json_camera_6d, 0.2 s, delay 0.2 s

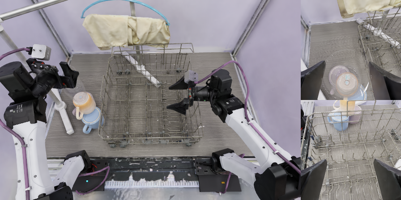R 84 -13 684, -98 -5 21, 14 -89 44, 88. L -328 -111 640, 15 -71 69, 99 12 -9, 82. Camera 856, -1 -50 -87
{"right": {"position": [0.084, -0.013, 0.684], "rotation": [-0.163, -0.454, -0.876, 0.136, -0.890, 0.436], "gripper": 0.088}, "left": {"position": [-0.328, -0.111, 0.640], "rotation": [0.022, -0.697, -0.717, 0.988, 0.125, -0.090], "gripper": 0.082}}

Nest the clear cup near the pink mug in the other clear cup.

{"right": {"position": [0.084, -0.013, 0.684], "rotation": [-0.163, -0.454, -0.876, 0.136, -0.890, 0.436], "gripper": 0.089}, "left": {"position": [-0.329, -0.100, 0.658], "rotation": [0.020, -0.697, -0.717, 0.989, 0.117, -0.086], "gripper": 0.041}}
